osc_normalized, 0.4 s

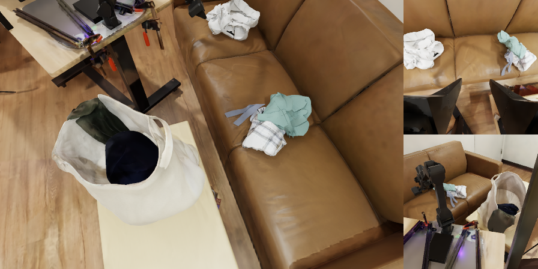R 302 280 386, 44 39 -81, 76 -64 10, 52. Camera 897 -395 995, -30 34 -89, 74 67 1

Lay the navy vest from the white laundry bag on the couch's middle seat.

[0.235, -0.626, 0.259, 0.004, -0.023, -0.406, -0.59]
